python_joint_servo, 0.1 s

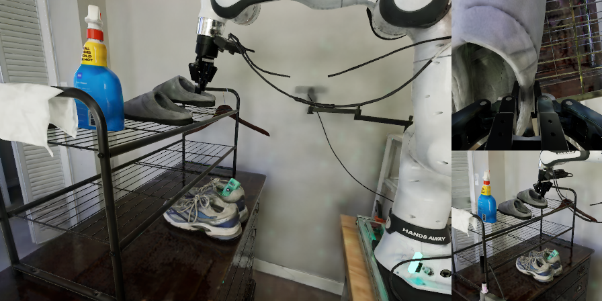R joints -4 8 2 -87 -4 109 7, 665 -47 408, 21 -5 -98, -14 -99 2, 17. Camera 276 681 434, 35 -90 -28, -93 -37 5
arm.servo_j([-0.074, 0.148, 0.031, -1.527, -0.074, 1.901, 0.127])
arm.gripper.move(0.017)

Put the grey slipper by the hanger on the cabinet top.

arm.servo_j([-0.094, 0.034, 0.025, -1.665, -0.055, 1.920, 0.084])
arm.gripper.move(0.000)
